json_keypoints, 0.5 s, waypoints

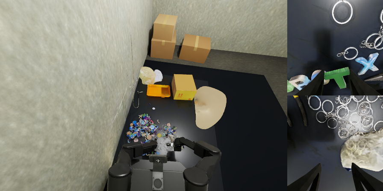R 346 -254 108, -1 -9 -100, 100 -1 -1, 53. L 332 -12 40, -7 0 -100, -34 -94 2, 40. Camera -53 69 1472, 62 3 -79, 5 -100 0
{"right": {"points": [347.2, -243.4, 227.1, 309.5, -253.4, 107.9, 382.4, -253.9, 107.2]}, "left": {"points": [340.3, -11.9, 159.9, 321.4, -40.0, 41.0, 341.8, 16.3, 39.5]}}

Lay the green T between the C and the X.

{"right": {"points": [346.9, -243.1, 226.9, 309.1, -253.1, 107.7, 382.3, -253.2, 107.0]}, "left": {"points": [329.7, -19.8, 139.8, 310.6, -41.9, 20.3, 329.0, 8.9, 20.2]}}
